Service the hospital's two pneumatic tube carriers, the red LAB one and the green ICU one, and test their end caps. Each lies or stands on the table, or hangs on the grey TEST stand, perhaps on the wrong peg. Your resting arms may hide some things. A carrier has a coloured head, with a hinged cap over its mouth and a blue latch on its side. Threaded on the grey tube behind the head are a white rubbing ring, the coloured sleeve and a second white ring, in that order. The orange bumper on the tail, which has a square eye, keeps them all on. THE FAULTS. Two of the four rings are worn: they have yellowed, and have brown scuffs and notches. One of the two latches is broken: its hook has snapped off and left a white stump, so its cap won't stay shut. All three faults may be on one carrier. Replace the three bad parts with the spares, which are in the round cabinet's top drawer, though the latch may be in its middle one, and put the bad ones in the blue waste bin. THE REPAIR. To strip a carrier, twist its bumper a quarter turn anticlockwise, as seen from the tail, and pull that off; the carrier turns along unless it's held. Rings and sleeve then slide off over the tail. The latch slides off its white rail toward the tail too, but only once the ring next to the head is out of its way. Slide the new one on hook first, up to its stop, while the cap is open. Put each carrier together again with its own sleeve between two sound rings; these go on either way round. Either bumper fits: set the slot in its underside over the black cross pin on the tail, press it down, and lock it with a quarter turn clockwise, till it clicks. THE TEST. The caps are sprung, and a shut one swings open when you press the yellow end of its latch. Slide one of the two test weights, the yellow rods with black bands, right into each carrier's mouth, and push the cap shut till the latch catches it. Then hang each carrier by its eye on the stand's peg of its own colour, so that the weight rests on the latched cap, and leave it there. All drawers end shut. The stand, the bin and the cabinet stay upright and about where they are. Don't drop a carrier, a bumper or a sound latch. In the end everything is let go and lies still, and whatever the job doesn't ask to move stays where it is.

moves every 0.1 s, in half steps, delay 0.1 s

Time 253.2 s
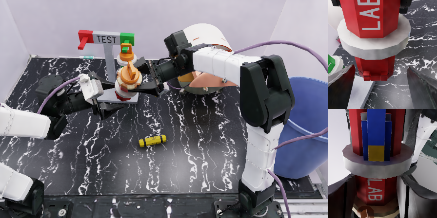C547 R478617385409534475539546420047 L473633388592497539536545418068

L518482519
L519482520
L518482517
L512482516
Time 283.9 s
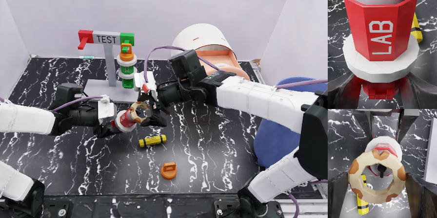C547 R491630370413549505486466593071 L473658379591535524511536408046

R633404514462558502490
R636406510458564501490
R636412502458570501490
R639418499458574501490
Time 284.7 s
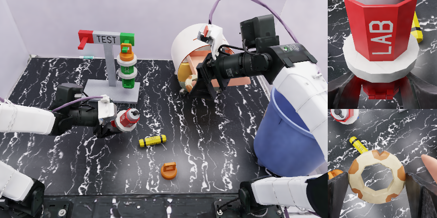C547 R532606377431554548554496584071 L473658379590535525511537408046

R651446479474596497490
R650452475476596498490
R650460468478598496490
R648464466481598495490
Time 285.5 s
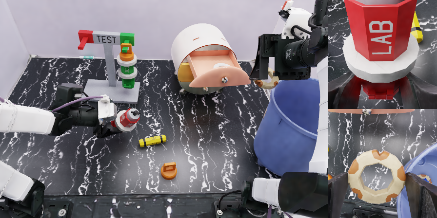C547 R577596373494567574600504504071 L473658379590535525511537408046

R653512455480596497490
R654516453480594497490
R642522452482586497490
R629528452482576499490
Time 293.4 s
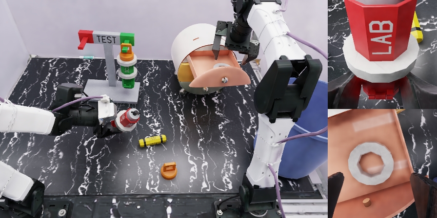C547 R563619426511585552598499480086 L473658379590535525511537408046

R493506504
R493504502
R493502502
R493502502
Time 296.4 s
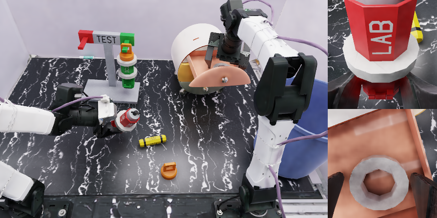C547 R561631428513584553597499477085 L473658379590535525511537408046

R500502485
R499502487
R500502492
R500502492
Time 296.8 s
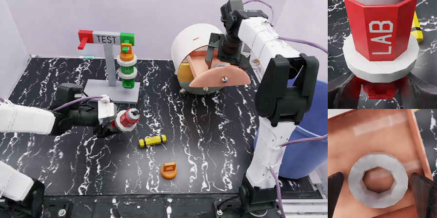C547 R561631427513584553597499477085 L473658379590535525511537408046

R500502494
R500502494
R500502494
R499502496
R499502496
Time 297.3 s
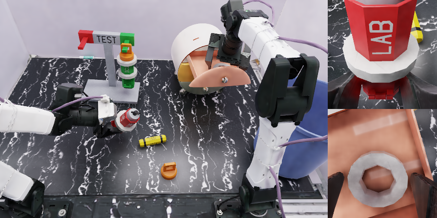C547 R561631426514584553597499477085 L473658379590535525511537408046

hold
hold
hold
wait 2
R498502499500498500460
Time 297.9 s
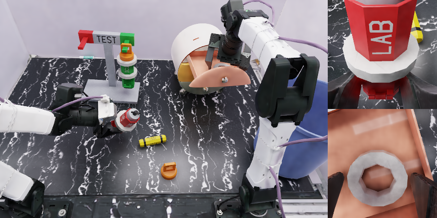C547 R561631426514584553597499477085 L473658379590535525511537408046

R498502499500498500460
R502502501500500500460
R501500502500500500460
R501500502500500500460
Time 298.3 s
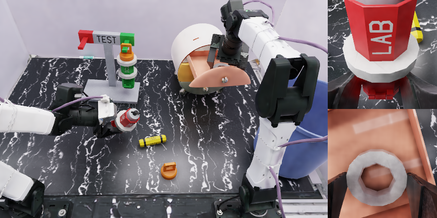C547 R561631426513584552597499477072 L473658379590535525511537408046

R501500502500500500460
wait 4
R501472502
R499442502
R501414504
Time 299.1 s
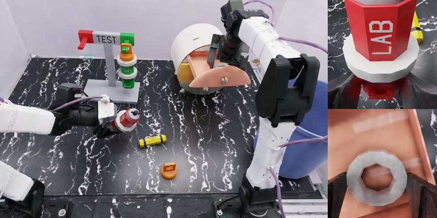C547 R561629424513585550597498478072 L473658379590535525511537408046

R501400513
R499410504502498499490
R495424495496494499490
R464444465496470499490
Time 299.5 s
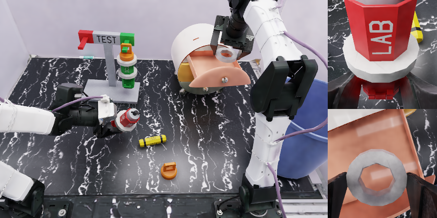C547 R560612426512583555598500478072 L473658379590535525511537408046

R433454440498448499490
R401470415502424499490
R381452411514410502490
R379446421527406507490
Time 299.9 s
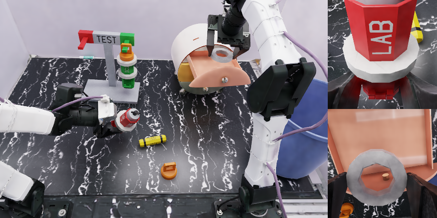C547 R549610413497587549600499507072 L473658379590535525511537408046

R377448441539404511490
R378472454540404513490
R372486461542402514490
R368494466545402517490
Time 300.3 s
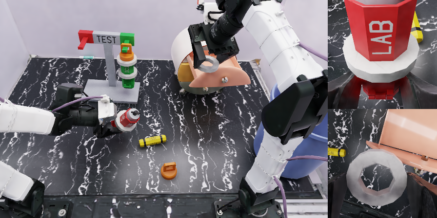C547 R533609399471583548586501550072 L473658379590535525511537408046

R368496468549404518490
R369498464552404523490
R367500462553404525490
R370502458557404528490
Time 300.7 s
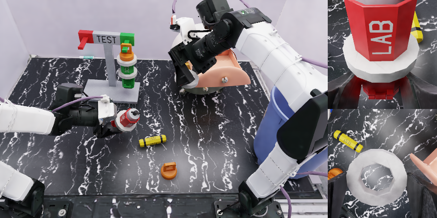C547 R517616388447576537555497584072 L473658379590535525511537408046

R370504454558406530490
R373504449559406535490
R379502444560408537490
R390496447558416539490
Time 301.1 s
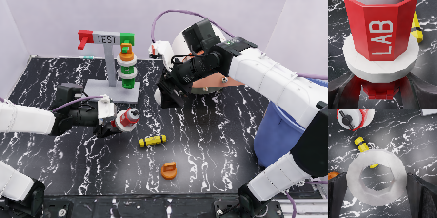C547 R502626376428566520514486598072 L473658379590535525511537408046

R402490450553424540490
R419484471546442536490
R428484489537458531490
R440486506528474526490
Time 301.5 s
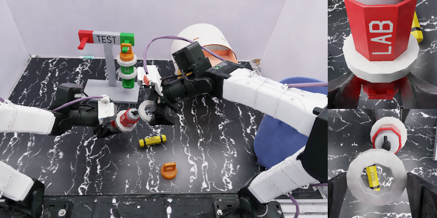C547 R493631368418557505487472595072 L473658379590535525511537408046

R446492516521484522490
R456494517516490519490
R465494515511492513490
R472488511509494513490
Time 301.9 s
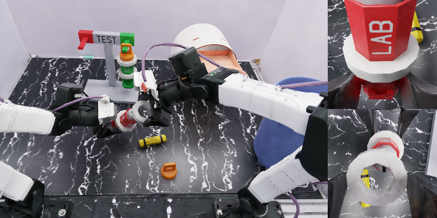C547 R489632369415553505484466593072 L473658379590535525511537408046

R476484510509494513490
R477484508507494512490
R478486506508494510490
R482490505506494508490
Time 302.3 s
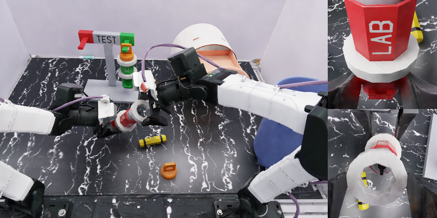C547 R488631370414550505484464592072 L473658379590535525511537408046

R486492505505496505490
R491494504503498505490
R495494503
hold
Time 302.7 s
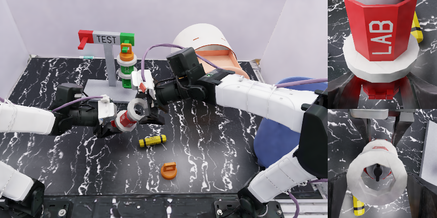C547 R486630370412548504483461591072 L473658379590535525511537408046

hold
R502502499
R502504499
R502504499
R502504499
R502502499
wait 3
R500510500499502496490
R498516499500502494490
R498516501500502494490
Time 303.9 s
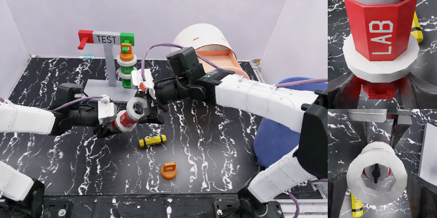C547 R485630370412547504483461590072 L473658379590535525511537408046

R496520505500504494490
R497522510500504494490
R497520510
R495518511
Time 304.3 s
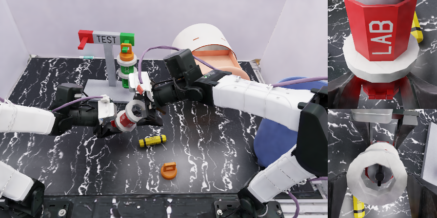C547 R484633370413549503482462591072 L473658379590535525511537408046

R492516512
R492510512
R494506513
R496500514504504501490
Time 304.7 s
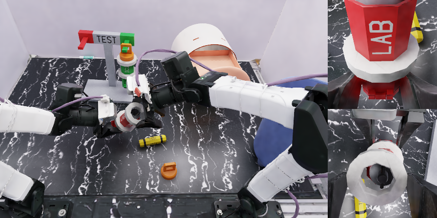C547 R484635370414551502481464591072 L473658379590535525511537408046

R496498514504504501490
R497498512
R497498512
R497498510
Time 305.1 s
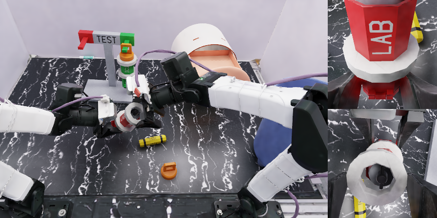C547 R484635370414551503482463591072 L473658379590535525511537408046

R498498508
R499498504
hold
hold
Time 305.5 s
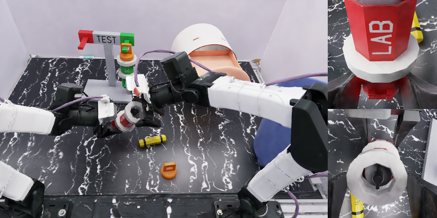C547 R483635371414550505482462591072 L473658379590535525511537408046

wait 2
R498502501
R495508503499500502490
R491512504
R491516504
R491518504
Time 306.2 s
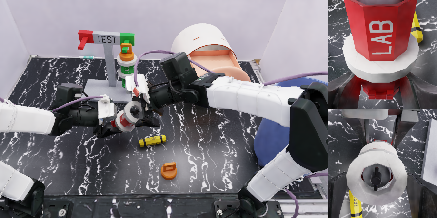C547 R483636372413550505483462591072 L473658379590535525511537408046

R491516504
R493512502
R496506501
hold
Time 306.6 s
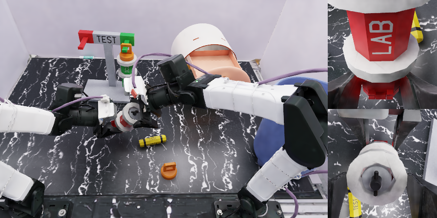C547 R482638373413550505483462591072 L473658379590535525511537408046

hold
hold
R500502500501500502516
R500502500501500502516
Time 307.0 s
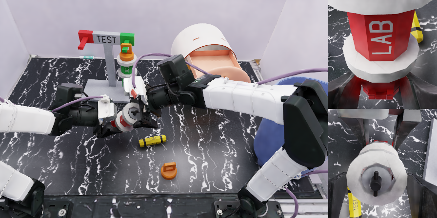C547 R481638373413550505483462591072 L473658379590535525511537408046

R500502500501500502516
hold
hold
R503500497
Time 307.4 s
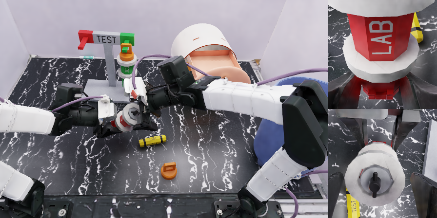C547 R481638373413549505484461591087 L473658379590535525511537408046

R503500497
R519484493
R534466491
R566460493
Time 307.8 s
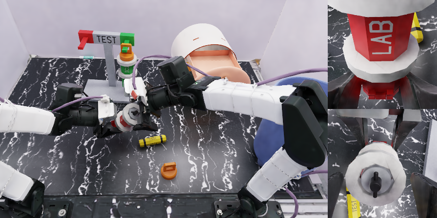C547 R482638372413549505484461591087 L473658379590535525511537408046

R592458496
R597474495497500495500
R588496483492496490500
R567540444481498472500
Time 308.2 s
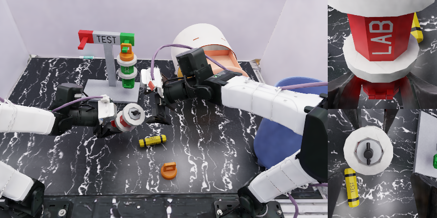C547 R494631374413548510488460591087 L473658379590535525511537408046

R559572414470502457500
R556596393466506437500
R556610385465508422500
R562610395469510410500
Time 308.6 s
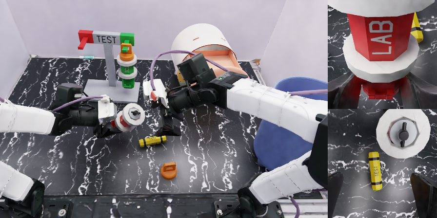C547 R499641361425566501479474594087 L473658379590535525511537408046

R569606409473514403500
R572592435484516398500
R568568454494516401500
R565540476506516410500
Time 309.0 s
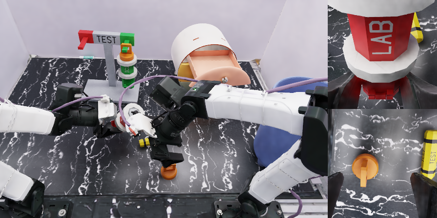C547 R505657347462592493474496596087 L473658379590535525511537408046

R561526490512516420500
R556510501514514435500
R548502505512512447500
R539492509510510465500
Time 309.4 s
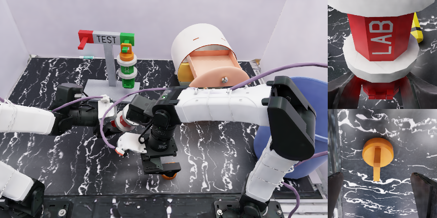C547 R509662345491600499478499597087 L473658379590535525511537408046

R529488506506506477500
R524484504502504484500
R518484503501502488500
R514484502501500490500
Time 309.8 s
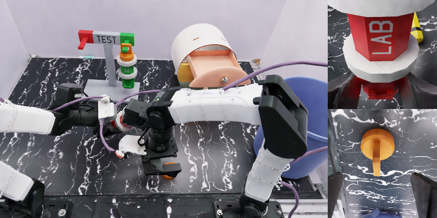C547 R512662345497600501480499598087 L473658379590535525511537408046

R512486501501500490500
R512488501500500492500
R511494499498500491500
R509498496498500493500
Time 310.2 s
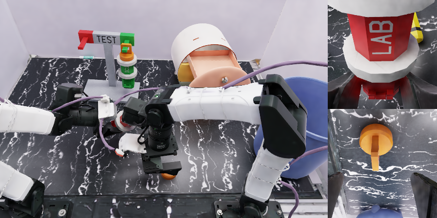C547 R512660346500600501480499598087 L473658379590535525511537408046

R505500497
hold
hold
hold
